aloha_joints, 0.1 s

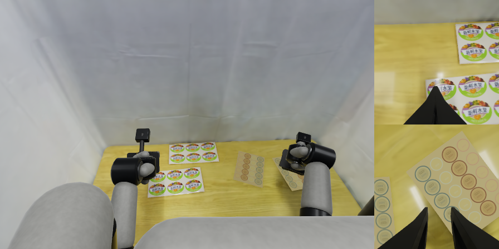R joints 18 -1 20 -119 8 72 8, 459 -331 72, 44 -20 -88, -43 -90 0, 26. L joints 31 13 2 -143 7 70 2, 446 210 134, 65 0 -76, 1 -100 0, 0. Torso joints 705. Base. Camera 63 64 703, 70 1 -71, 0 -100 -1
[0.535, 0.235, 0.040, -2.495, 0.119, 1.214, 0.032, 0.00, 0.310, -0.014, 0.356, -2.073, 0.141, 1.261, 0.142, 0.29, 0.705, 0.000, 0.000, 0.000]

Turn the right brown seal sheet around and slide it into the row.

[0.535, 0.235, 0.040, -2.495, 0.119, 1.214, 0.032, 0.00, 0.161, -0.151, 0.526, -1.852, -0.020, 1.231, 0.113, 0.45, 0.705, 0.000, 0.000, 0.000]
